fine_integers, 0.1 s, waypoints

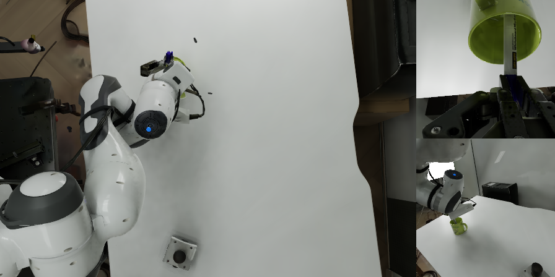R 478 333 145, 9 59 -80, -98 18 2, 15. Camera 572 21 1421, -1 7 -100, 100 -10 -1
47759,33294,14465,-16658,20036,5693,1466

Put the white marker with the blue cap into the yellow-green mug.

48415,33832,12465,-16525,19796,5728,12
